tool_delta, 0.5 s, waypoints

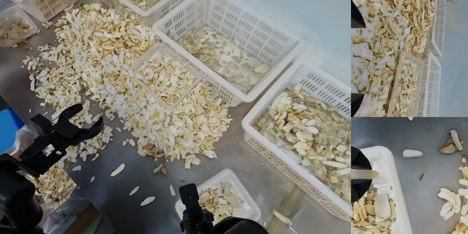R 57 752 -48, -6 98 20, 95 0 30, 15. L -294 629 292, 49 29 82, 86 -2 -51, 94. Camera 815, 0 92 39, 100 0 0

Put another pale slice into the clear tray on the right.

R496499511500500500498
